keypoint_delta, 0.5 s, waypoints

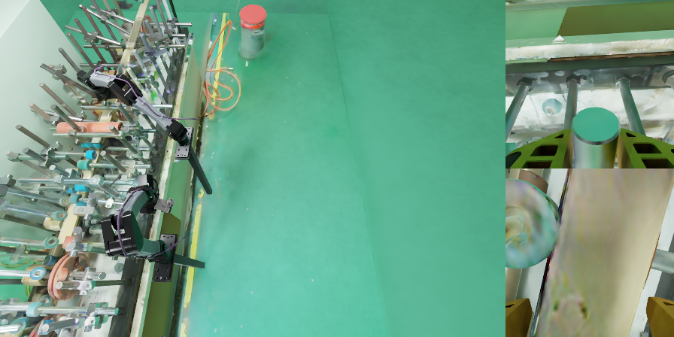R -863 1115 1000, -12 93 35, 97 3 24, 73. L -502 1136 317, -26 97 0, -6 -2 -100, 24. Camera 2034, 0 91 42, 100 0 0

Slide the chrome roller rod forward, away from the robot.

R507450500490489514482500508 L500500500501501524499500475
